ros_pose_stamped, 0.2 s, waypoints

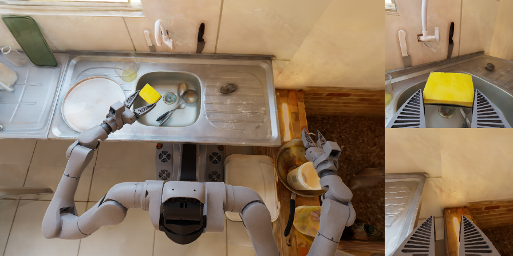R 317 -578 462, 87 -11 -47, -13 -99 0, 53. L 469 223 458, 77 -57 -30, -59 -81 2, 101. Camera -16 -23 1402, 34 1 -94, 4 -100 0
right_pose: {position: {x: 0.3170, y: -0.5784, z: 0.4618}, orientation: {x: 0.856, y: -0.058, z: 0.513, w: 0.032}}
right_gripper: {position: 0.0529}
left_pose: {position: {x: 0.4685, y: 0.2229, z: 0.4580}, orientation: {x: 0.767, y: -0.246, z: 0.560, w: 0.191}}
left_gripper: {position: 0.1011}

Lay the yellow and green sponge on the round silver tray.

right_pose: {position: {x: 0.3171, y: -0.5782, z: 0.4617}, orientation: {x: 0.856, y: -0.058, z: 0.513, w: 0.032}}
right_gripper: {position: 0.0549}
left_pose: {position: {x: 0.4635, y: 0.2922, z: 0.4464}, orientation: {x: 0.791, y: -0.226, z: 0.544, w: 0.167}}
left_gripper: {position: 0.0957}
